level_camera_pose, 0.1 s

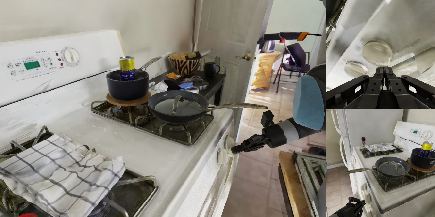R 263 459 577, -91 40 -6, 31 77 56, 1. Camera 379, 0 45 89, 100 0 0
R566615394409540494531577556001

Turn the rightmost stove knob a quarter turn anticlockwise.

R568614398409540495517551584000
